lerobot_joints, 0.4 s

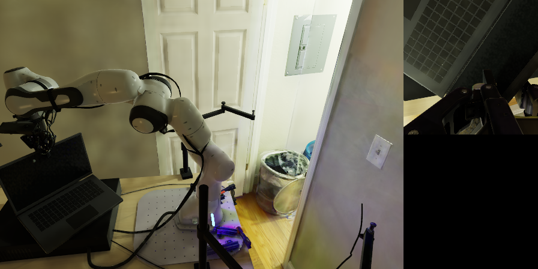R joints 24 -27 136 -79 20 98 83, 661 -101 336, -1 4 -100, 98 -21 -1, 20. Camera 140 842 954, -11 -85 -52, -99 13 0
{"j1.pos": 23.6, "j2.pos": -27.3, "j3.pos": 136.5, "j4.pos": -79.2, "j5.pos": 20.1, "j6.pos": 98.0, "j7.pos": 83.0, "grip.pos": 24}

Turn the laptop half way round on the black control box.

{"j1.pos": 16.9, "j2.pos": -35.8, "j3.pos": 143.4, "j4.pos": -65.8, "j5.pos": 20.9, "j6.pos": 93.6, "j7.pos": 58.7, "grip.pos": 0}
